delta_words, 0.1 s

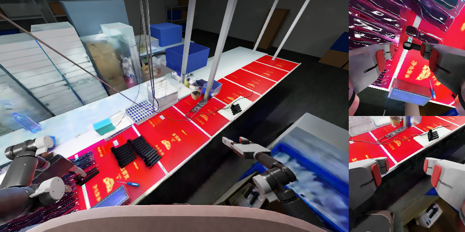R 419 738 463, 1 65 76, 100 1 -2, 106. L -647 869 222, 0 100 -1, 52 0 86, 82. Base. Camera 940, 0 73 69, 100 0 0

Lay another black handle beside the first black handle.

R right 0 open 1 L left 1 up 8 away 2 tipaway 0 open 9
